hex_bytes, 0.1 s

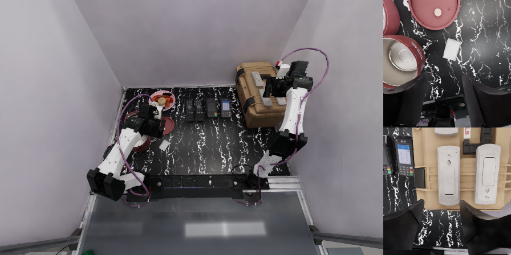R 425 655 588, -5 76 65, 100 1 6, 61. L -199 772 417, 12 87 48, 97 1 -25, 60. Camera 952, 0 86 50, 100 0 0

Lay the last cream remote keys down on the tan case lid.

8027FF7F88088037F1563800800800800800800589
